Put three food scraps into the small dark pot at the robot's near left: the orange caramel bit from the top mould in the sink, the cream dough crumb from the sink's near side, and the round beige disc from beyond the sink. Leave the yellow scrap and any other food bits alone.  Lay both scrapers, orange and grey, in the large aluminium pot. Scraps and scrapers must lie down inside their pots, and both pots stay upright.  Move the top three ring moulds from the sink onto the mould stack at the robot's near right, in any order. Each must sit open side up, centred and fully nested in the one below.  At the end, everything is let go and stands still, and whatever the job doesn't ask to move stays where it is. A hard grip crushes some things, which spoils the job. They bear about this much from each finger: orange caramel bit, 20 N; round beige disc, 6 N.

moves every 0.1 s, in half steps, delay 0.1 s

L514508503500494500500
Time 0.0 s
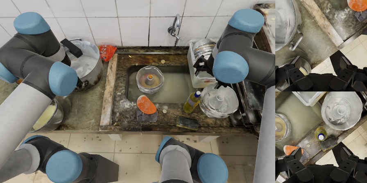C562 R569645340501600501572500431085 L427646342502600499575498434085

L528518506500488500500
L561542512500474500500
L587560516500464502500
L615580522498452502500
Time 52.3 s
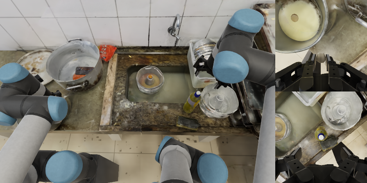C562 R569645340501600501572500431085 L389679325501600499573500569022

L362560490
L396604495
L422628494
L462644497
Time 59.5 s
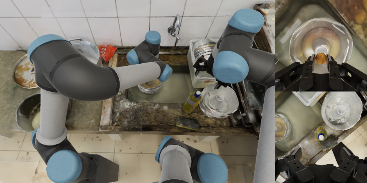C562 R569645340501600501572500431085 L516711399500600500574500567026

L502492502
L500494502
hold
hold
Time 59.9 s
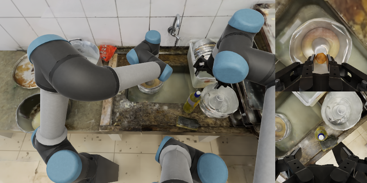C562 R569645340501600501572500431085 L516710399501600500574499567026

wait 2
L500474500
L498450500
L479408490
L461384483
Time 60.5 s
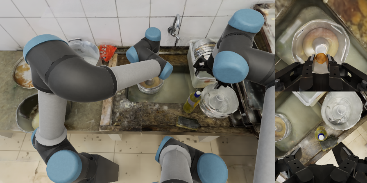C562 R569645340501600501572500431085 L515702398500600500574500567026

L418390464500512500500
L389416452500522500500
L360454438500528500500
L356472438500526500500
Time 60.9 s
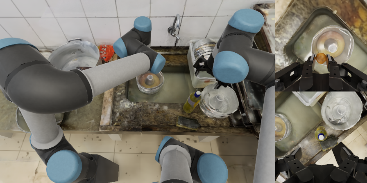C562 R569645340501600501572500431085 L500686392501600500580499560026

L352488433498524502500
L354486436498524500500
L352486433500524500500
L352486433500526500500
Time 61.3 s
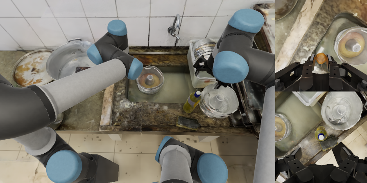C562 R569645340501600501572500431085 L470682379501600500589499545026

L352488433500526500500
L352488435500524500500
L352490433500524500500
L352488433498524502500
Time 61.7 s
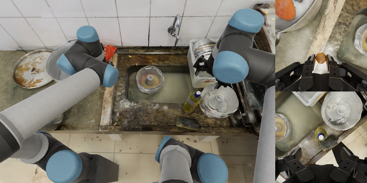C562 R569645340501600501572500431085 L444679368501600501595499531026

L352488433498526502500
L352488433498524500500
R491508511500498500480 L352490431500524500500
R480516521500496500480 L352490431500524500500
